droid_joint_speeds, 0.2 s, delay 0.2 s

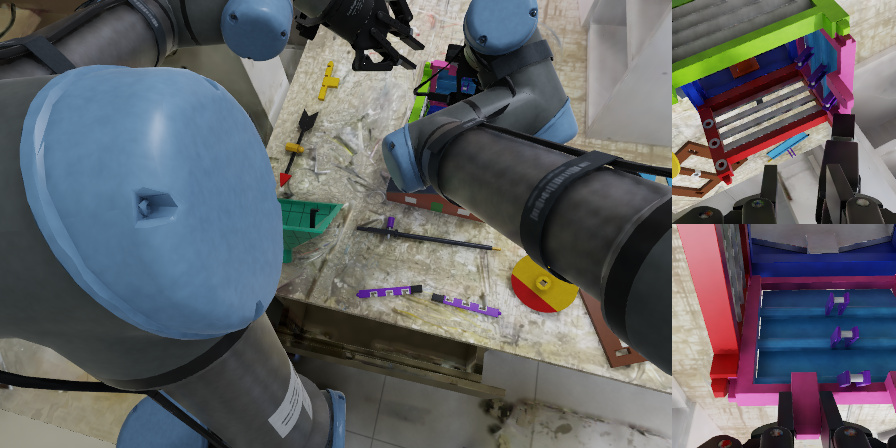R joints -54 -115 -107 -23 69 -144, 675 -41 260, 54 -4 -84, 8 100 0, 15. L joints -77 -106 -102 -64 47 -55, 614 80 340, 14 -67 -73, 90 -22 38, 27. Camera 91 7 885, 36 21 -91, 23 -96 -13

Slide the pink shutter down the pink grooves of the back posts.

[0.01, -0.01, -0.01, 0.02, 0.00, 0.01, 1.00, 0.00, 0.00, 0.00, 0.00, 0.00, 0.00, 0.69]
